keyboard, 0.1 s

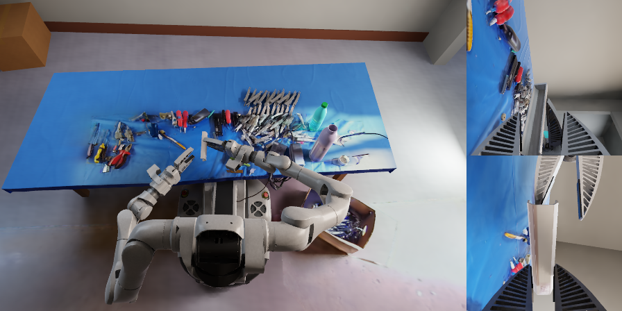R -106 1153 708, -89 17 42, -21 -98 -5, 31. L -179 1142 632, 59 3 81, 1 -100 3, 59. Camera 1279, 2 88 48, 100 -2 0

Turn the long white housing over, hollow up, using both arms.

R> d1 r1 s1 k1 e1 j3 x11 L> d2 w2 e1
